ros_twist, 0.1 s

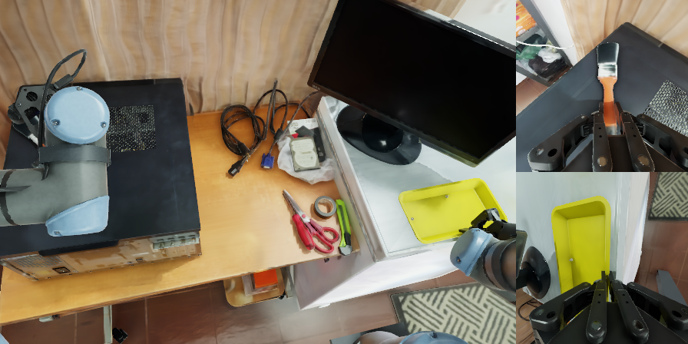R 227 -610 126, 48 1 -88, -87 -3 -48, 6. L 522 236 201, 40 35 -85, 66 -75 0, 22. Camera 72 6 851, 46 -20 -86, -21 -97 11

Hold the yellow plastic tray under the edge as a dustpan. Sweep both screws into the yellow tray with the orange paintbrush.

right_twist: {linear: {x: 0.000, y: 0.000, z: 0.000}, angular: {x: 0.00, y: 0.00, z: 0.00}}
right_gripper: {position: 0.026}
left_twist: {linear: {x: 0.000, y: 0.000, z: 0.000}, angular: {x: 0.00, y: 0.00, z: 0.00}}
left_gripper: {position: 0.044}
